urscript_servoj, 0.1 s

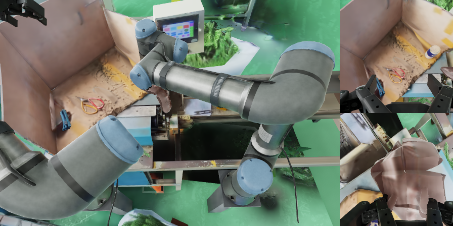R joints -34 -99 -93 -78 90 179, 422 51 153, -1 0 -100, -82 57 0, 51. L joints -46 -66 -78 -105 69 40, 390 396 511, 48 -3 -87, -1 -100 2, 87. Camera -175 -26 860, 53 0 -85, -2 -100 -2
servoj([-0.6015, -1.7366, -1.6296, -1.3539, 1.5727, 3.1307]) # right
rq_move(108) # right
servoj([-0.7941, -1.1559, -1.3560, -1.8389, 1.2117, 0.6977]) # left
rq_move(2) # left

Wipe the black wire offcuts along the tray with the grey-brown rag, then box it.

servoj([-0.7196, -1.6875, -1.7118, -1.3119, 1.5654, 2.8372]) # right
rq_move(223) # right
rq_move(0) # left
